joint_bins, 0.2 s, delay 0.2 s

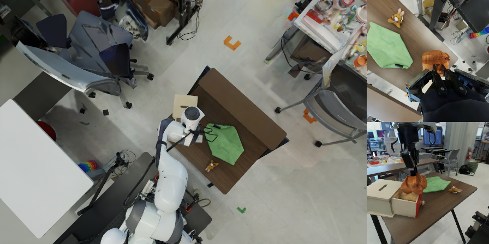R joints 3 37 22 -95 -15 121 -14, 599 242 193, -13 -5 -99, -70 71 6, 23. Camera 511 167 1517, 8 9 -99, 73 -68 0

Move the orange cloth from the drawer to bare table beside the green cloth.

121 110 114 82 123 187 145 0
